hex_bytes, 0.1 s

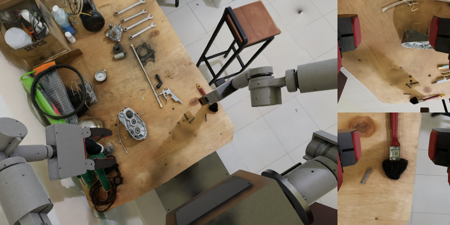R 229 958 268, -8 99 13, 85 0 53, 106. L -265 879 1, 33 94 5, -15 0 99, 106. Camera 1056, 1 98 18, 100 -1 0

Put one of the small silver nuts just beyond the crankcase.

8198097F2806812802000800800800800800800001
